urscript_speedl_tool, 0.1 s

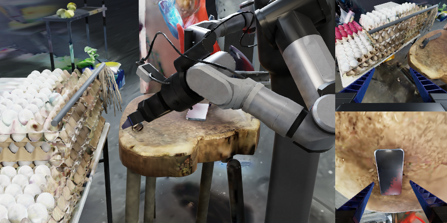R 122 549 1431, 0 100 -1, -98 0 19, 103. L -82 399 918, -65 57 50, 61 1 79, 103. Camera 586, 0 38 93, 100 0 0

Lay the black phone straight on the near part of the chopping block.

speedl(in_tool([0.008, -0.030, 0.061, 0.01, 0.00, 0.08]), a=5) # right
rq_move(0) # right
speedl(in_tool([0.000, 0.000, 0.000, 0.00, 0.00, 0.00]), a=5) # left
rq_move(0) # left
